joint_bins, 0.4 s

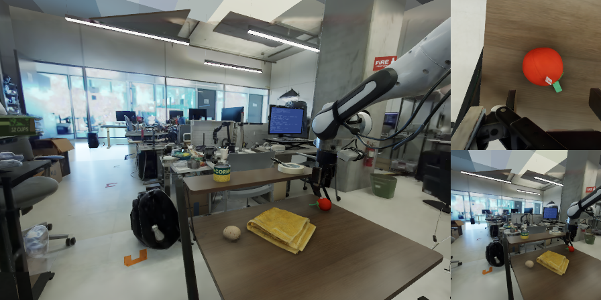R joints -8 64 -5 -63 5 129 -25, 757 -143 87, 2 -1 -100, -21 98 -1, 80. Camera 263 511 367, 90 -39 -18, -39 -92 3

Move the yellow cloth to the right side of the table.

158 111 125 97 130 141 189 144
